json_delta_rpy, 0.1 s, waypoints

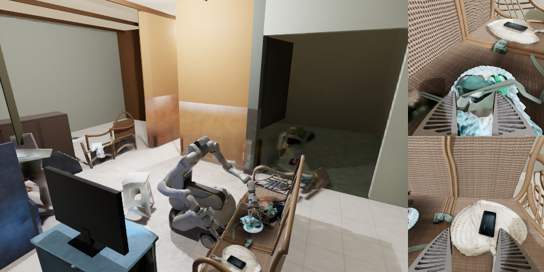R 412 -477 181, 78 6 -62, 7 -100 0, 98. L 561 -37 34, 34 -66 -67, -89 -46 0, 81. Camera 887 -1717 1359, -43 85 -30, 89 45 0

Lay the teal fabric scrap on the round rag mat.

{"right": {"position": {"x": -0.9, "y": 0.0, "z": -0.2}, "rotation": {"roll": 0.0, "pitch": 0.3, "yaw": -0.7}, "grip": 0.84}, "left": {"position": {"x": -0.5, "y": -0.9, "z": -3.5}, "rotation": {"roll": 0.1, "pitch": -0.3, "yaw": -0.1}, "grip": 0.82}}
